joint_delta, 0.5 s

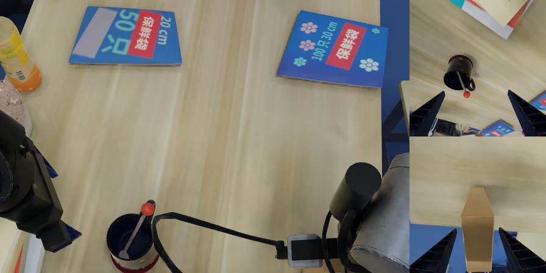R joints -58 -62 59 -118 -69 88 -119, 315 -208 129, 0 0 -100, 99 12 0, 71. L joints -46 82 -42 -122 83 72 -88, 334 232 186, 10 -14 -99, 82 57 0, 103. Camera 136 -10 884, 44 6 -90, 14 -99 0

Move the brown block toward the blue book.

R501500501502502498498459 L500500500500500500500501
